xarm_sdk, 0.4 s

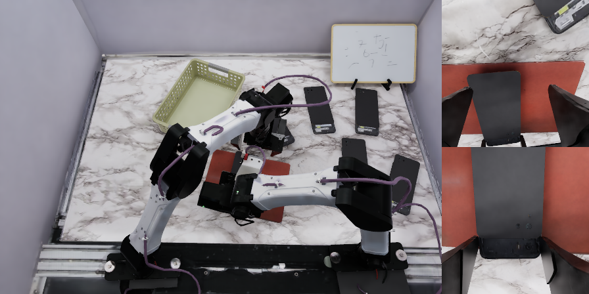R 170 37 43, 59 -8 -81, -26 -96 -10, 75. L 324 -27 68, 27 -8 -96, -26 -97 1, 92. Camera -155 76 940, 49 0 -87, -3 -100 -2
right.set_servo_cartesian([169.5, 36.8, 42.6, -173.2, -35.7, -19.0])
right.set_gripper_position(693)
left.set_servo_cartesian([323.6, -27.1, 68.2, 179.3, -16.2, -15.0])
left.set_gripper_position(845)

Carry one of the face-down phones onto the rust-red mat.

right.set_servo_cartesian([165.0, 18.2, 36.8, -179.3, -37.8, -14.6])
right.set_gripper_position(566)
left.set_servo_cartesian([322.4, -26.1, 63.9, 179.5, -15.5, -14.8])
